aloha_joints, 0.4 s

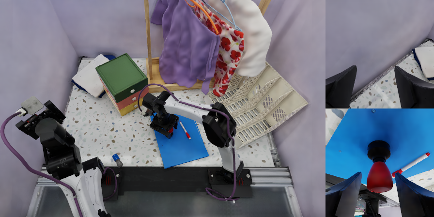R joints 53 118 94 -69 0 -5, 204 -30 68, -4 -5 -100, 85 -52 -1, 60. L joints 23 23 52 -31 -28 0, 144 452 360, 63 77 -4, 77 -64 -1, 66. Camera -167 11 968, 49 0 -87, 0 -100 0
[0.397, 0.408, 0.914, -0.539, -0.483, -0.001, 0.76, 0.932, 2.062, 1.633, -1.201, 0.004, -0.084, 0.69]

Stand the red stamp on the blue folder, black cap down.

[0.397, 0.408, 0.914, -0.543, -0.483, -0.001, 0.76, 0.924, 1.996, 1.732, -1.309, -0.001, -0.083, 0.70]
